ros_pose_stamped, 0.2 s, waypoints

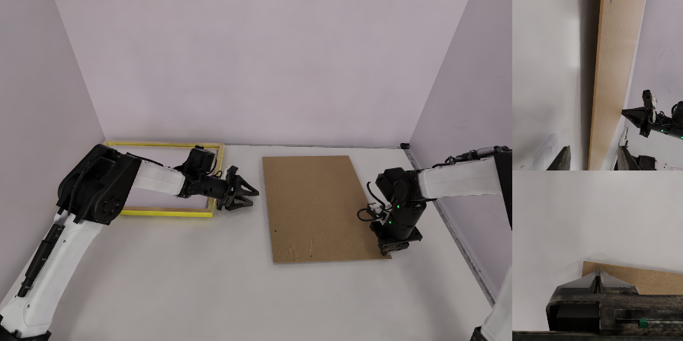R 305 -330 16, 4 0 -100, -22 98 0, 0. L 465 14 37, 8 -91 -40, 6 -39 92, 39. Camera -168 3 688, 76 0 -65, 1 -100 1
right_pose: {position: {x: 0.3048, y: -0.3302, z: 0.0163}, orientation: {x: -0.108, y: 0.994, z: 0.000, w: 0.021}}
right_gripper: {position: 0.0000}
left_pose: {position: {x: 0.4654, y: 0.0143, z: 0.0370}, orientation: {x: 0.835, y: 0.048, z: 0.017, w: 0.548}}
left_gripper: {position: 0.0390}

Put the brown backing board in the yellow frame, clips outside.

right_pose: {position: {x: 0.3004, y: -0.3283, z: -0.0016}, orientation: {x: -0.113, y: 0.994, z: 0.000, w: 0.012}}
left_pose: {position: {x: 0.4671, y: 0.0073, z: 0.0398}, orientation: {x: 0.827, y: 0.034, z: 0.016, w: 0.561}}
left_gripper: {position: 0.0404}
